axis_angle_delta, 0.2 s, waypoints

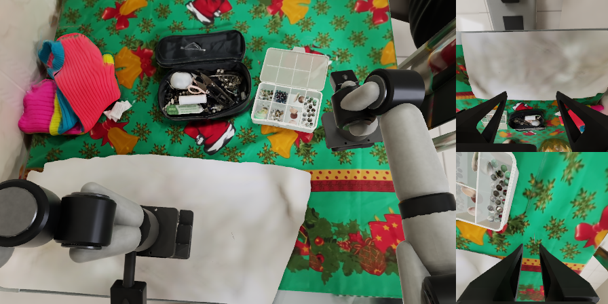R 523 -141 32, 7 1 -100, 18 -98 0, 28. L 307 183 148, 4 1 -100, 1 100 1, 89. Camera 260 28 722, 31 8 -95, 7 -100 -6

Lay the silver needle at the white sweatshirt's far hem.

right position: 0.1 -0.2 0.0; rotation: -0.57 -0.75 0.33 0.2; gripper: 1.8
